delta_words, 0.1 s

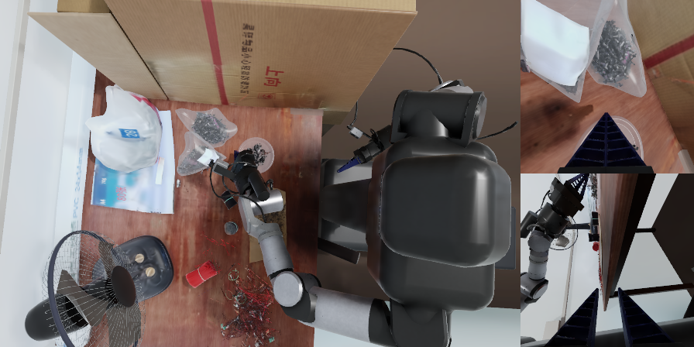R 294 1152 98, -87 12 -48, 10 99 6, 29. L -84 1129 158, -34 68 64, 42 -50 76, 0. Camera 1163, 0 100 7, 100 0 0

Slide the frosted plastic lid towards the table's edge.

R right 0 tipaway 0 close 1 L down 3 near 1 tipaway 0
